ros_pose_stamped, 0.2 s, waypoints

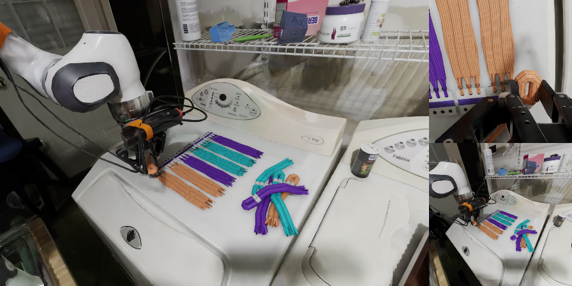R 399 -23 61, 1 -1 -100, -99 10 -1, 30. Camera 194 -488 446, 59 58 -57, 66 -75 -8
pose: {position: {x: 0.3990, y: -0.0228, z: 0.0611}, orientation: {x: -0.670, y: 0.742, z: -0.005, w: 0.001}}
gripper: {position: 0.0302}

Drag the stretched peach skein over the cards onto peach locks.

pose: {position: {x: 0.4206, y: -0.1235, z: 0.0511}, orientation: {x: -0.704, y: 0.711, z: 0.003, w: -0.002}}
gripper: {position: 0.0004}
